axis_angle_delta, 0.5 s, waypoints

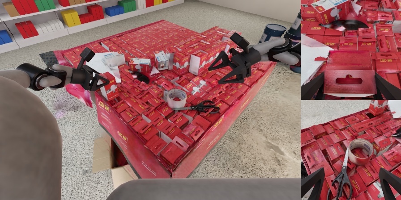R 499 -172 175, -15 86 -50, 99 17 1, 75. L 566 264 107, 54 -64 -55, -75 -66 5, 59. Base. Camera 68 61 500, 69 1 -73, 0 -100 -1

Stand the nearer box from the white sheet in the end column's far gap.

right position: 0.0 0.0 0.0; gripper: 7.6
left position: -0.5 0.9 -2.2; rotation: -0.74 -0.61 0.28 2.0; gripper: 5.7
